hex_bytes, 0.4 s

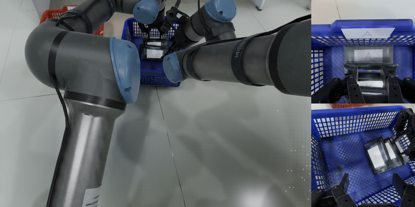R 55 583 686, -41 81 42, 38 -27 89, 78. L 7 646 847, 1 98 22, 100 1 -5, 44. Camera 703, 1 80 60, 100 -2 0

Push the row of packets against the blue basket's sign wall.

7FB7A781F7788056871D28008008008008008007E8
